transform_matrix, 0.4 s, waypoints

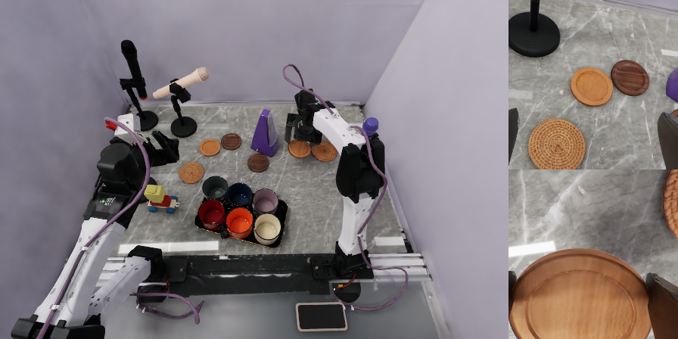R 464 -205 95, 42 -6 -91, -16 -99 -1, 84. L 305 258 295, 98 -9 -18, -4 -96 27, 89. Camera -124 7 858, 51 -3 -86, -2 -100 2
right matrix: 0.895 -0.158 0.417 0.464 -0.146 -0.987 -0.062 -0.205 0.421 -0.006 -0.907 0.095; gripper: 0.084
left matrix: 0.193 -0.041 0.980 0.305 0.255 -0.963 -0.090 0.258 0.947 0.267 -0.176 0.295; gripper: 0.089

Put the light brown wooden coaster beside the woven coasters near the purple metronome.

right matrix: 0.864 -0.290 0.412 0.501 -0.260 -0.957 -0.128 -0.204 0.431 0.003 -0.902 0.052; gripper: 0.071
left matrix: 0.192 -0.041 0.981 0.305 0.255 -0.963 -0.090 0.258 0.948 0.267 -0.174 0.295
